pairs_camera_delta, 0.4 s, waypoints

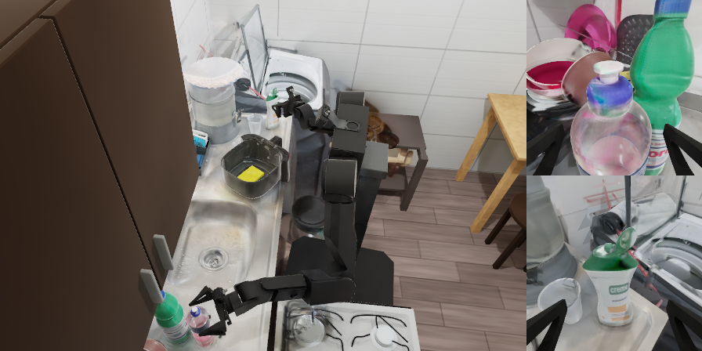R 90 -351 1912, -55 -35 75, 81 -42 40, 99. L -200 434 1191, -91 37 -19, -40 -66 63, 99. Base. Camera 1470, 0 -69 -73

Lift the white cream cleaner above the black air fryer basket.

R: position x=-15 y=+6 z=+16 rotation rx=-1.4 ry=-1.9 rz=-1.6 | L: position x=+0 y=+0 z=+0 grip=+1
